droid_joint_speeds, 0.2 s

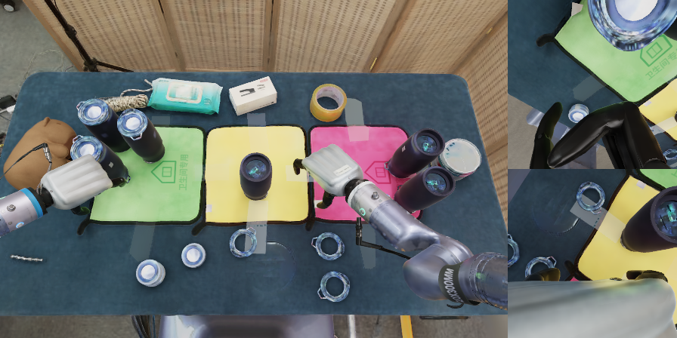R joints 79 -58 -14 -102 -48 41 -3, 446 -136 181, -18 29 -94, 84 54 1, 77, tips -10 84 131, -20 147 143, -27 81 91, -40 84 74, -56 80 64. L joints -47 -51 3 -77 118 49 -18, 416 318 173, -18 -15 -97, 68 -73 -2, 79, tips 21 79 134, 33 144 144, 34 79 85, 49 83 74, 61 81 59. Camera 229 -18 865, 35 1 -94, 3 -100 0

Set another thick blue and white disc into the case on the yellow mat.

[-0.45, -0.15, -0.07, -0.02, -0.29, 0.35, 0.00, 0.17, -0.001, -0.005, 0.004, 0.000, 0.000, 0.000, 0.000, 0.000, 0.000, 0.000, 0.000, 0.000, 0.000, 0.000, 0.000, 0.16, -0.16, 0.02, -0.11, 0.09, 0.14, 0.28, 0.22, 0.000, 0.000, 0.000, 0.000, 0.000, 0.000, 0.000, 0.000, 0.000, 0.000, 0.000, 0.000, 0.000, 0.000, 0.000]
